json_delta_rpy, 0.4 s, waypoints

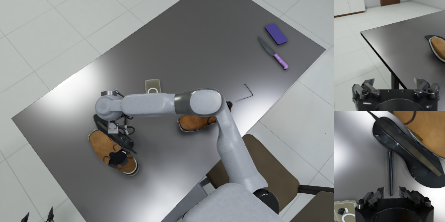R 607 -18 75, 23 -14 -96, 52 85 0, 31. L 416 455 132, 75 -30 -59, -36 -93 0, 88. Camera 146 36 1104, 33 -22 -92, -56 -83 0

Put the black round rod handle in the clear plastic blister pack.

{"right": {"position": {"x": -3.7, "y": 4.4, "z": -60.4}, "rotation": {"roll": -0.4, "pitch": 0.2, "yaw": 0.4}}}
